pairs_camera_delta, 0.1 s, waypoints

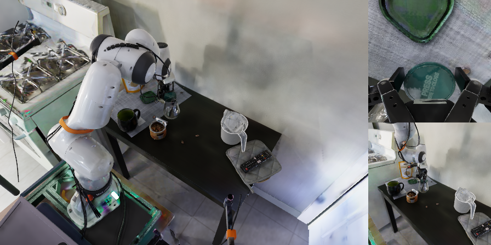R -109 -156 1471, 1 61 79, 30 -76 58, 81. Camera 1080, 0 -63 -78

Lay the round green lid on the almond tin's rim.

position x=-9 y=-1 z=-18 rotation rx=-1.5 ry=-0.6 rz=+0.7 grip=-10
